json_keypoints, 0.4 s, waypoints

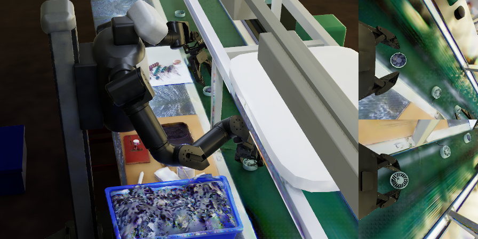R 514 -76 6, 25 44 -86, 87 -50 0, 63. L 477 537 47, 36 -35 -86, -71 -71 0, 79. Camera -136 -1942 1543, 15 82 -56, 98 -18 0
{"right": {"points": [483.8, -128.4, 109.6, 478.2, -55.4, 5.9, 550.3, -96.9, 6.1]}, "left": {"points": [434.2, 579.0, 151.2, 441.9, 501.4, 47.3, 512.0, 571.7, 47.5]}}

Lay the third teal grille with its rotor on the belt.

{"right": {"points": [483.4, -128.3, 107.9, 482.4, -58.3, 3.9, 545.2, -94.7, 4.1]}, "left": {"points": [435.1, 578.3, 128.8, 442.4, 500.6, 24.9, 513.1, 571.0, 25.1]}}
